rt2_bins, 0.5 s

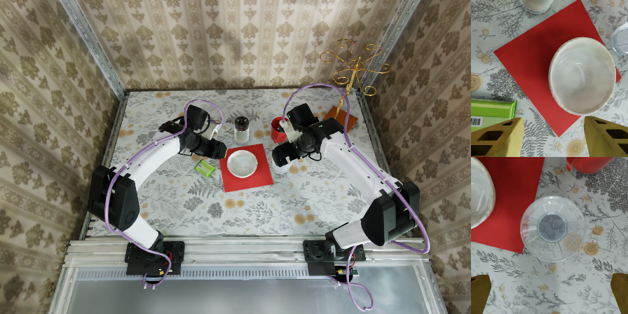R 293 -168 165, 30 14 -94, 42 -91 0, 93. L 320 91 137, 23 -46 -86, -40 -85 35, 45. Camera -160 6 933, 50 2 -87, 0 -100 -2

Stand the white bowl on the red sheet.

0 128 128 128 128 128 130 0 128 128 128 128 129 128 132
